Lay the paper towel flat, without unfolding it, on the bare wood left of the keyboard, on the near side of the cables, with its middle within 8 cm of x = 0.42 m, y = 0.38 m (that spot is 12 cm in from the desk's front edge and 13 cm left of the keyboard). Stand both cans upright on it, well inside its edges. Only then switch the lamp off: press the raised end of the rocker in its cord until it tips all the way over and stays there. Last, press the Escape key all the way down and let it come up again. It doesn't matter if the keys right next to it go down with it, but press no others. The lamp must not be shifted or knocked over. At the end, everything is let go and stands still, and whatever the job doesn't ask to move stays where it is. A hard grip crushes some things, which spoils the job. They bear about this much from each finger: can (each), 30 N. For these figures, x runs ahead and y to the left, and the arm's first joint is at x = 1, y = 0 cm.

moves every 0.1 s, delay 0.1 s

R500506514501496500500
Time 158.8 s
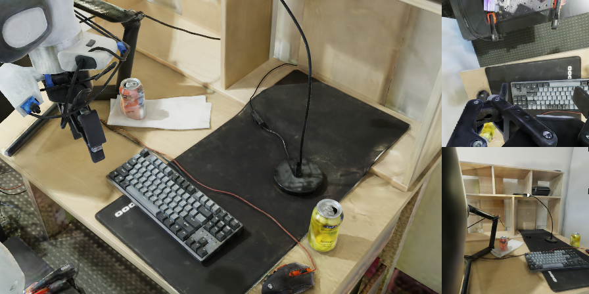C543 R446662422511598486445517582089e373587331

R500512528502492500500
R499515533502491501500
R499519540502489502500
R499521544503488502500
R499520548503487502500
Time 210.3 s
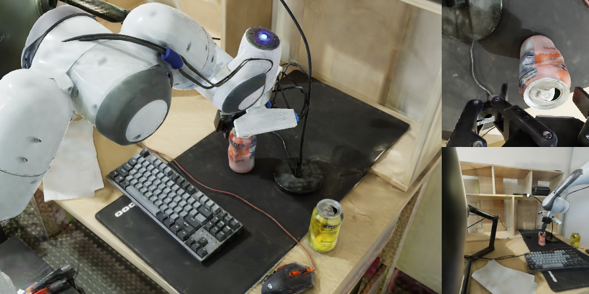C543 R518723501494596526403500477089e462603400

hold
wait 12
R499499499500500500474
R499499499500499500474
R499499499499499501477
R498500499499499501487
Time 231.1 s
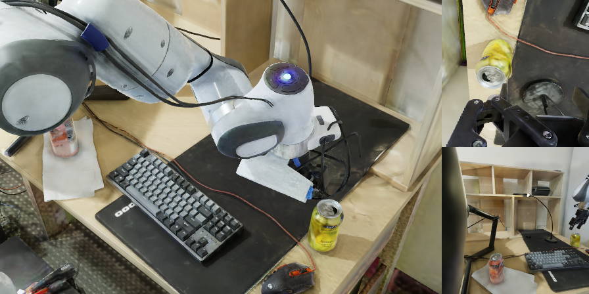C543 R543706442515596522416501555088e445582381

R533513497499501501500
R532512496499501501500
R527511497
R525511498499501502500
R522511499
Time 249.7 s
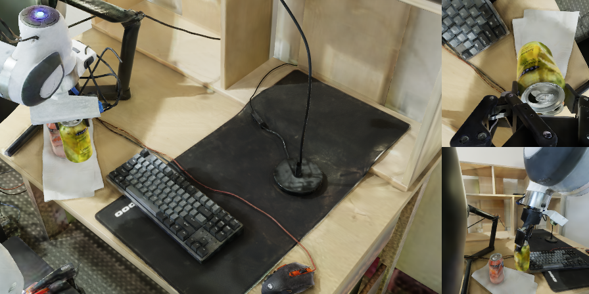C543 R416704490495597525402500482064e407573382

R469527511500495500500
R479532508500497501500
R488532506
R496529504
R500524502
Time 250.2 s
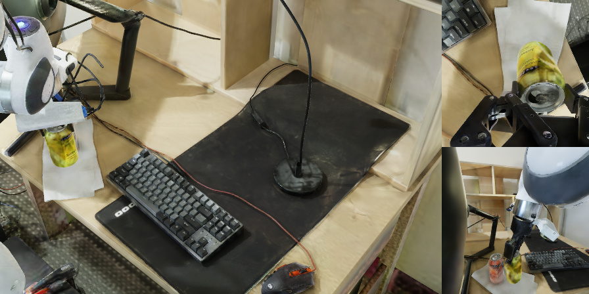C543 R407713493495597525403501477064e413576390

R501517502
R501513501
R501511501
R501510500
R501510500
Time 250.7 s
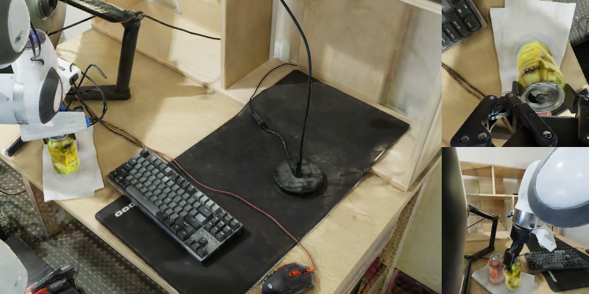C543 R406719493494597525403500477064e418578396

R501510500
R502509500
R502506500
R502504500
R502501500
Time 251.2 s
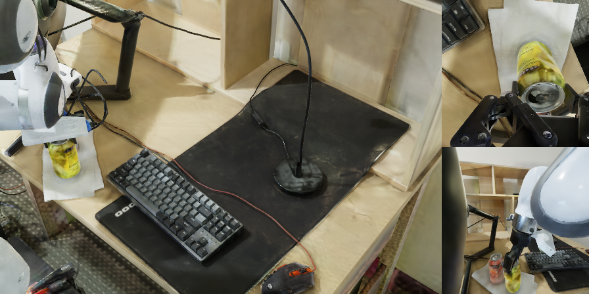C543 R406722493494597524403500477064e419580398

hold
hold
R502500499
R502500499
R501500498
R501500498
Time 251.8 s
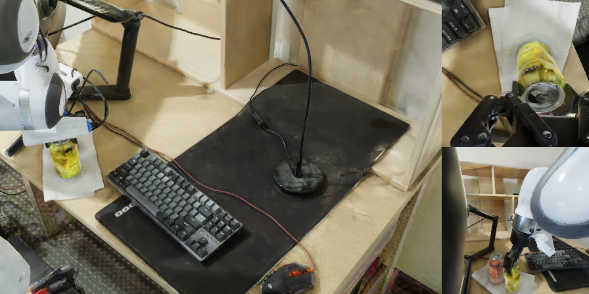C543 R407723494494597525403500477064e419580399

R500500498
R500501497
R500501497
R500500497
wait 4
R501499500500500500525
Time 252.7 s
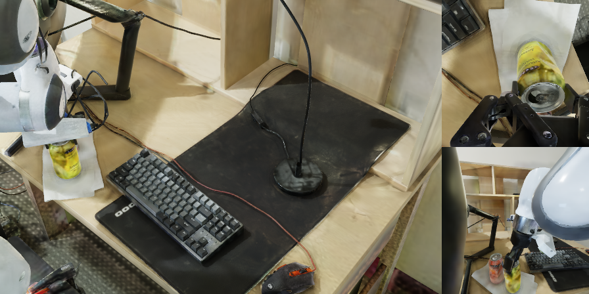C543 R407723493494597525403500477064e419580399

R501499500500500500525
R501499500500500500523
R501499500500500500513
hold
hold
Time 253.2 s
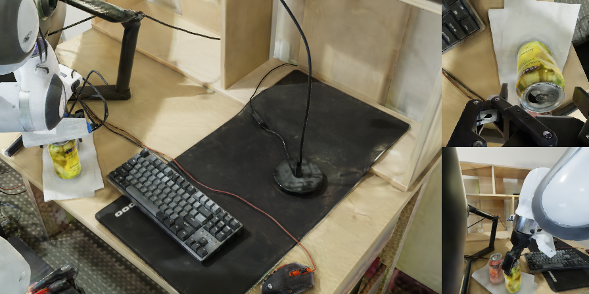C543 R407723493494597525403500477089e419580399

hold
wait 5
R499479500
R500459500
R515458505500499498500
R530464508500498495500
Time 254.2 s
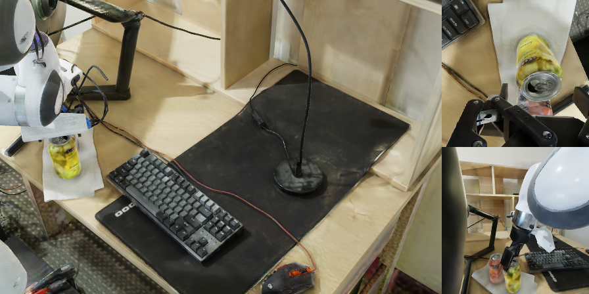C543 R407717495493596527403499478089e418579396

R535476510500498495500
R537492514500498496500
R538503519500498497500
R540509522500497497500
R542514526500497498500
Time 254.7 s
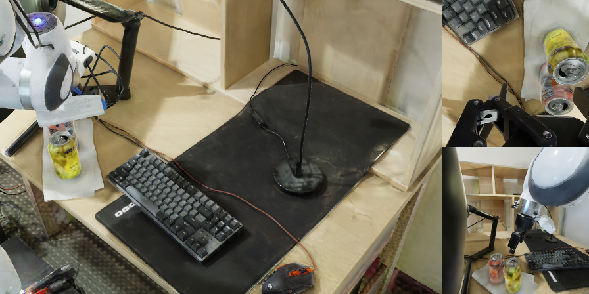C543 R420709498500595530403507477089e416576390

R542518529501498498500
R540519531
R540520532502498499460
R538521534502498499460
R538521534502498498460
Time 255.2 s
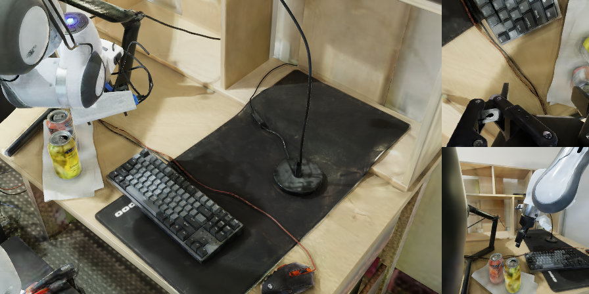C543 R437712504504595531404512475081e425580395

R539521534502498498464
R540522534502497498473
R541522533502497498483
R542523533502497497493
R543524533502497497500
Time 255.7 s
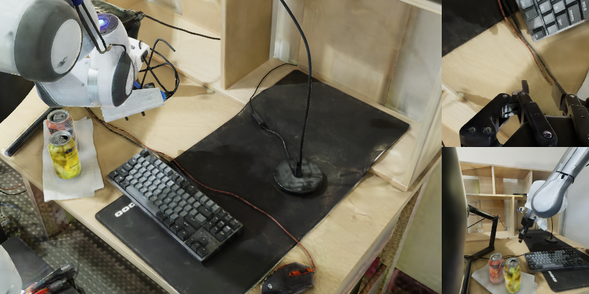C543 R452715512506594534404515475039e433585402

R543525532501497497500
R543525532501496497500
R544526532501496497500
R545526531501497497500
R547527530501497497500
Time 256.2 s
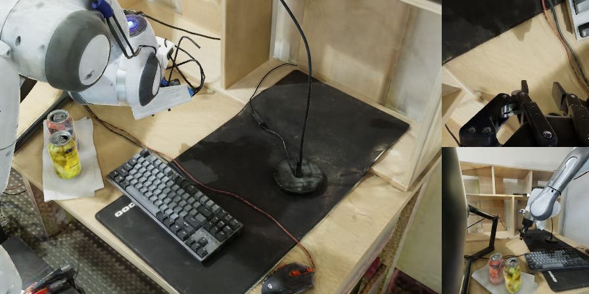C543 R467718521509593537405519475040e441592407

R548527530500497497500
R547527529500497497500
R547528528500497497500
R547529527499497496500
R547530526498497496500
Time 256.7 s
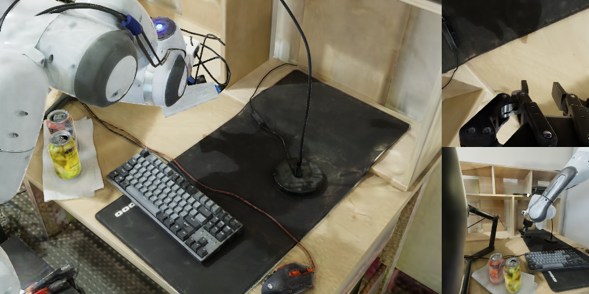C543 R483721530511591541406523475040e449601412

R547531526498497496500
R548531527498497496500
R548531526498497496500
R548532526498497496500
R547532525498497497500
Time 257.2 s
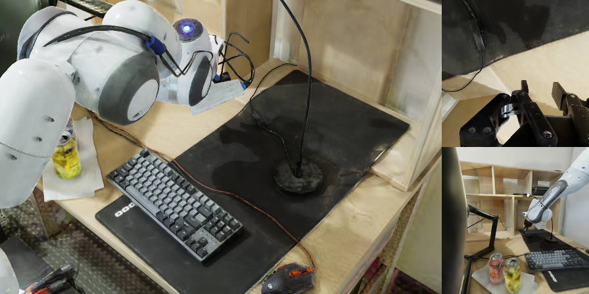C543 R499725537514589543407527474040e455612416

R543532524498497497500
R533530520498498498500
R526528518498498498500
R521527516498498499500
R518525514498497499500
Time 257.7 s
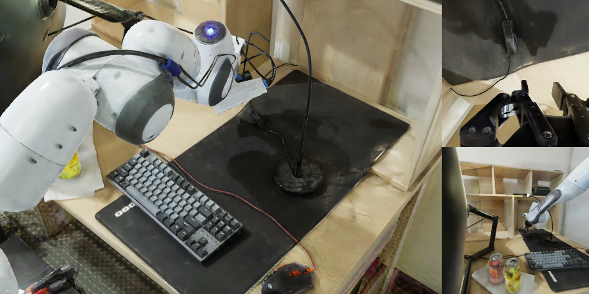C543 R513728544517588544408531474040e460623420

R515524512498497499500
R512524509498498499500
R510524507497498499500
R508524506497498500500
R507524506497498500500
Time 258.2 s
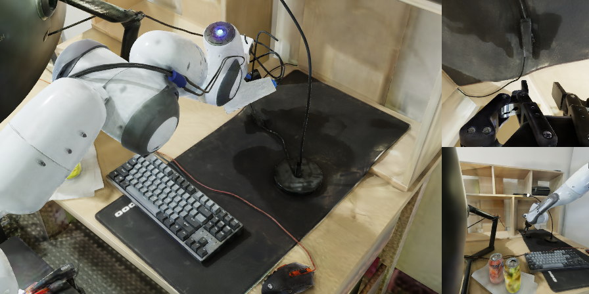C543 R519729547518587546409532474040e462629421

R506524506497498500500
R504523505497498500500
R502523503496498500500
R499522502496498500500
R497522501496498500500
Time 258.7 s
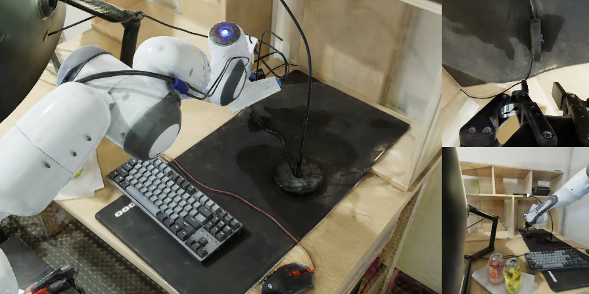C543 R522730548518587546409533474040e462633422

R496521501496497500500
R496522501496497500500
R497519502497498500500
R499513502
R500506502
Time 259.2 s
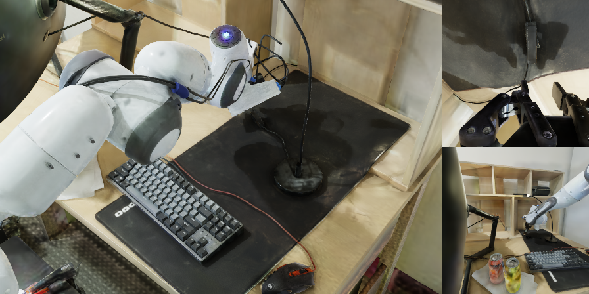C543 R521735548517588544409531472040e462635423

hold
R502497499
R501496498
R500498498
R499499497
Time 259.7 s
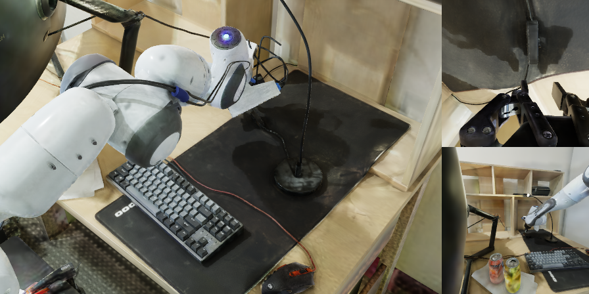C543 R521736549517588544410532471040e462638424

R499499497
R499499497
R499499497
R499499497
R499499497
R499499497
R499499497
R499499497
R499499497
R499499498
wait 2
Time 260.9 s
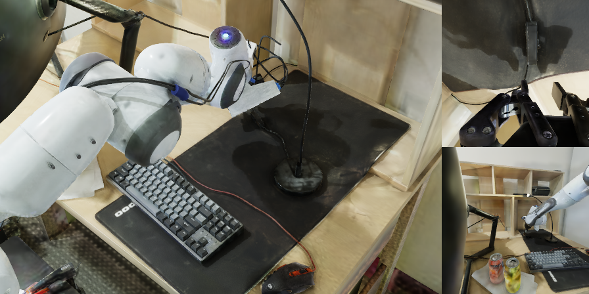C543 R521735549517589543410532471040e462637423

hold
hold
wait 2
R508502491497497500500
R514503483495495500500
R519504478493492500500
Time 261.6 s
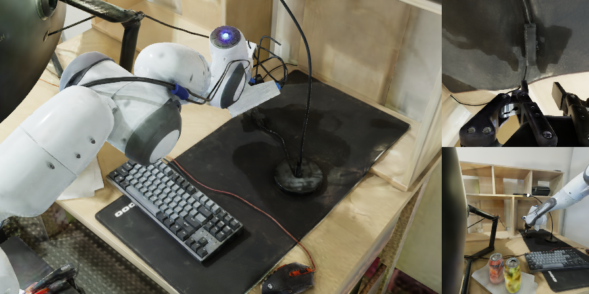C543 R521736547517589542410531470040e462636423

R519502479494492500500
R513500487496493501500
R507503496498494501500
R503506503499494501500
R502508507500495501500
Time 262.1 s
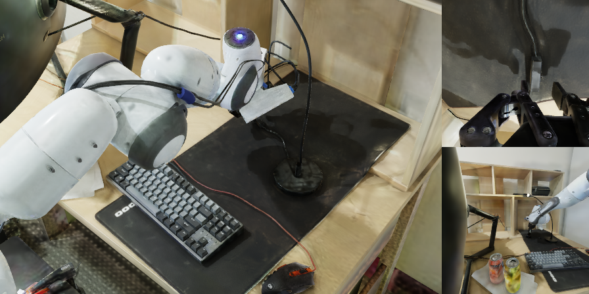C543 R527737539516592535412529463040e465636420

R503510509500496501500
R504510510501497501500
R504512512502497501500
R504513514502497501500
R503513515503497501500
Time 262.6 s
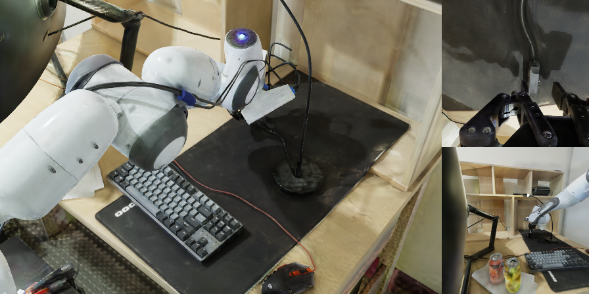C543 R527739538515593533413528460040e465637421

R503511515503497501500
R503509514503498501500
R503507513503498501500
R503505512502498501500
R502504512502498501500
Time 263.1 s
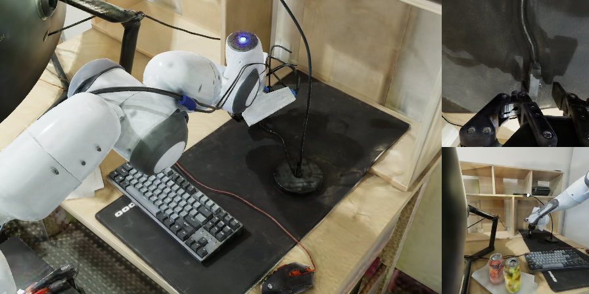C543 R528741539514593534413528460040e465639421

R502504512502498501500
R503503511503498500500
R506501509
R509497506
R508496504
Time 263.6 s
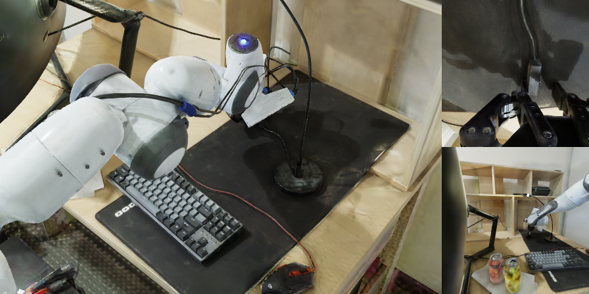C543 R527743541512593535413527458040e465643422

R505496502
R502497501
R500497500
R499498500
R498498500
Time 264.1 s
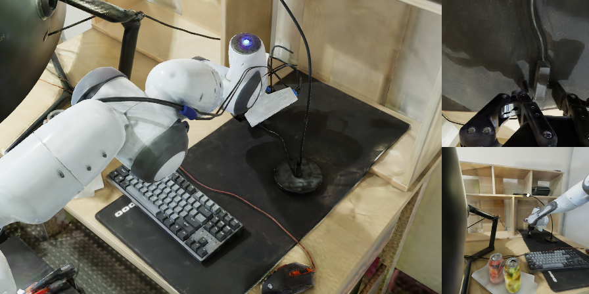C543 R529743542513592536413528459040e465644422

R499498500
R499498499
R499498499
R499498499
R499498499
R499498499
R499498499
R499498499
R499499499
hold
hold
R499500498
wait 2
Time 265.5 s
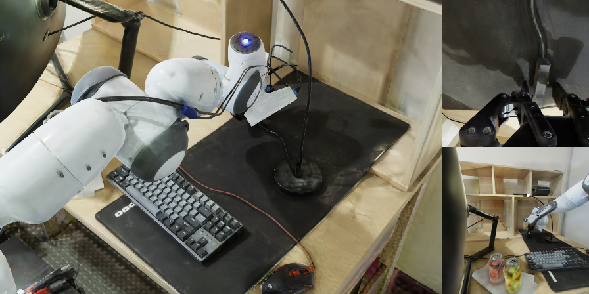C543 R528742542513592536414528459040e465644422

hold
R502500498
R502500498
R502501499
hold
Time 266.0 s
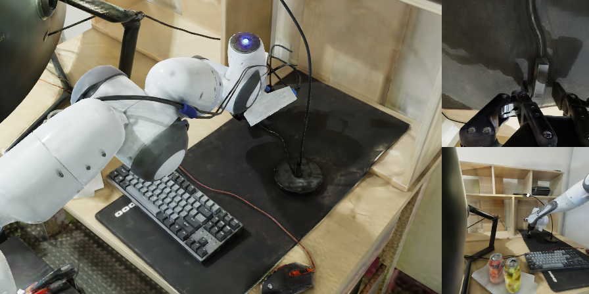C543 R528742542513592536413528459040e465643422

hold
hold
hold
R500500500500500500460
R500500500500500500460
R500500500500500500462
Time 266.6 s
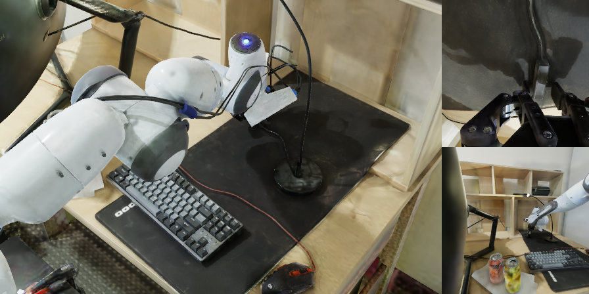C543 R528742542513592536413528459032e465643422

R500500500500500500472
R500500500500500500482
R500500500500500500485
R500500500500500500485
R500500500500500500485
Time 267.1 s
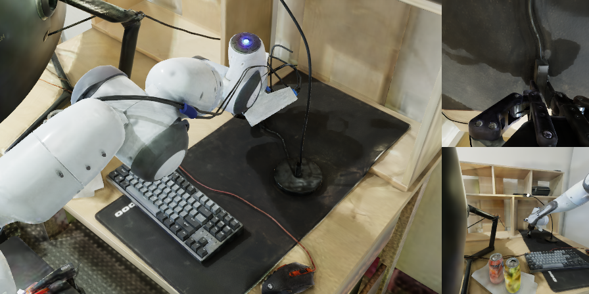C543 R528742542513592536413528459015e465643422

hold
R500500500
R500500500
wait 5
R500500500500500500519
R500500500500500500519
R500500500500500500519
R500500500500500500510
R500500501
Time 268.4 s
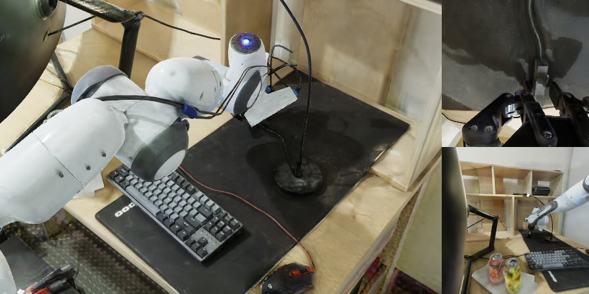C543 R528742542513592536413528459033e465643422

hold
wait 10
R496482492
R492463484
R479462476497499501500
R467467468494498502500
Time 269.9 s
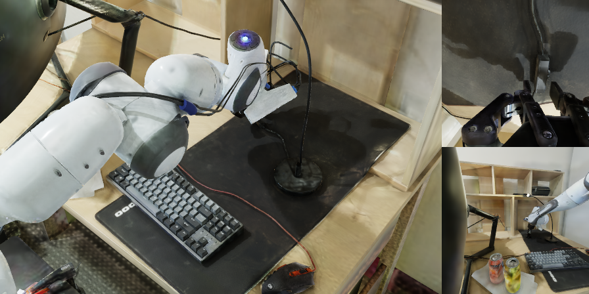C543 R528738542513592537414529458034e465640421

R458477465493497503500
R451488463492497503466
R448495463492497503466
R448498464492497503469
R448498466492496502478
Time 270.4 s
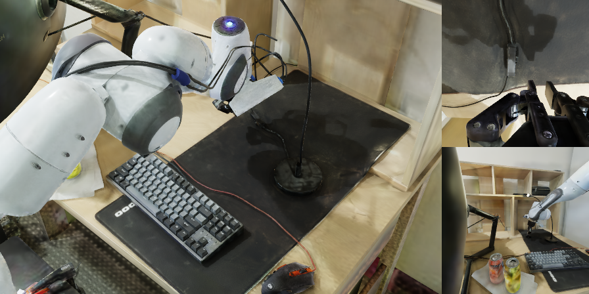C543 R515732534510595530415524452016e463623417

R449496467492496502488
R449495469493496501500
R448494470493495501500
R448494471493495501500
R449494472492495500500
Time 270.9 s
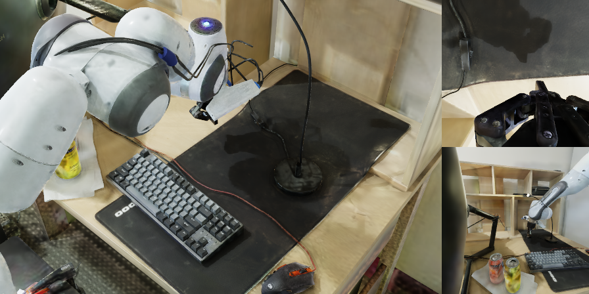C543 R498733525505597522418517446000e459613414

R449494472492495500500
R449493472492495500500
R450493471491495500500
R450493470491495500500
R451492470491495499500
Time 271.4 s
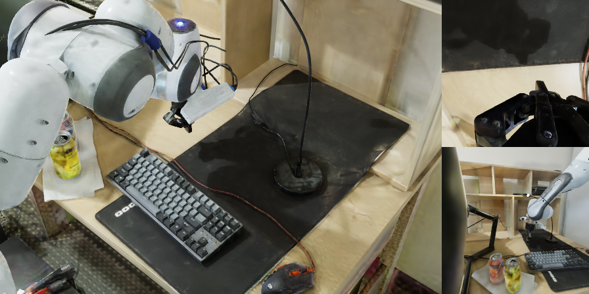C543 R481733517502599515421510440000e453605412

R451492472491494499500
R465492478493496499500
R468492481494496499500
R472492482494497499500
R473493483495497499500
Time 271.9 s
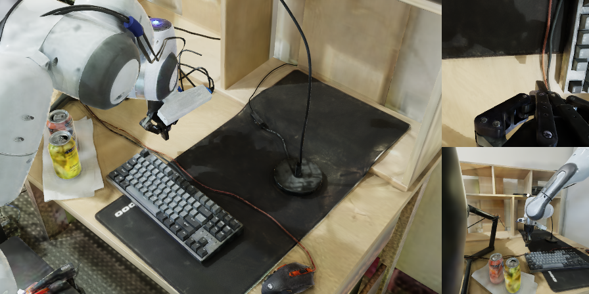C543 R467733510499600507424504435000e448600411

R476493487495497499500
R479493489496497498500
R481492490496498498500
R483492491497498498500
R484492492497498499500
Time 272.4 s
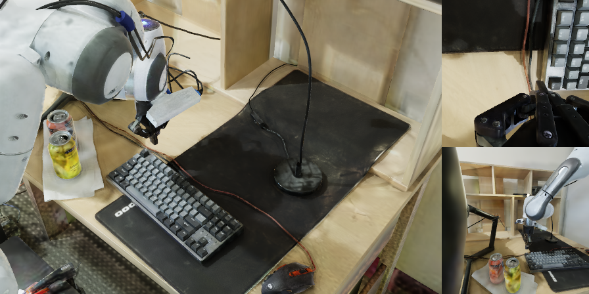C543 R461733506499600504425502433000e446597410

R485492493497498499500
R486493493497498499500
R485493494497498499500
R487493495497498499500
R489492496
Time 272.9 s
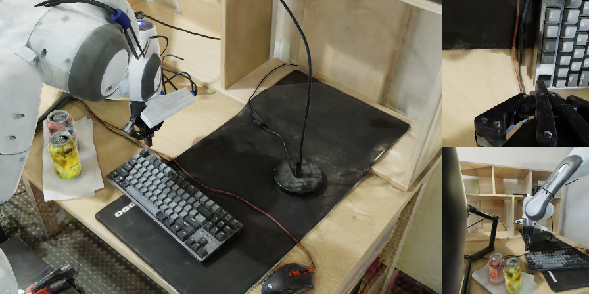C543 R457733504498600502427500432000e445596410

R492492497
R493492498
R494492498
R494492499
R495493499
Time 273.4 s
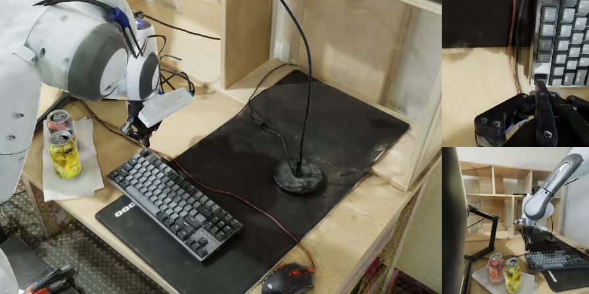C543 R456733503498600500427499432000e445596410

R498495499
R501498499
R502500499
R502502499
R502502500
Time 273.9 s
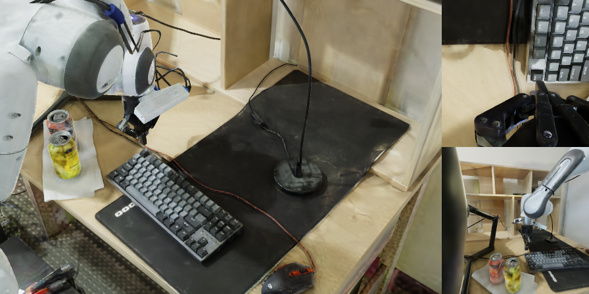C543 R455731503500600499427499431000e444595409

hold
hold
R499501502
R499501502
R499501502
